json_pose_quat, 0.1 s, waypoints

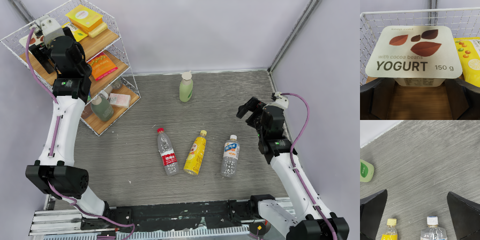R 368 -313 206, 88 -16 -45, -33 -88 -34, 88. L 521 406 435, 70 72 0, 72 -69 -5, 77. Camera -1 3 922, 44 -2 -90, -5 -100 0
{"right": {"position": [0.368, -0.313, 0.206], "rotation": [0.055, -0.819, 0.239, -0.519], "gripper": 0.088}, "left": {"position": [0.521, 0.406, 0.435], "rotation": [0.290, -0.659, -0.262, -0.643], "gripper": 0.077}}

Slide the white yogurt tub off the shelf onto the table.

{"left": {"position": [0.467, 0.330, 0.455], "rotation": [0.242, -0.674, -0.220, -0.662], "gripper": 0.045}}
